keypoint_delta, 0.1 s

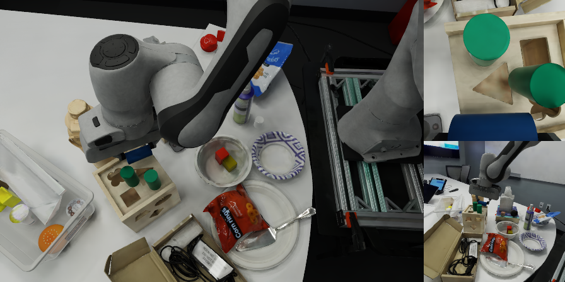R -163 591 279, -10 99 -8, -88 -12 -46, 57. Camera 777, 1 89 45, 100 -1 0

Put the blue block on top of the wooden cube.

R490511498493500501504502506
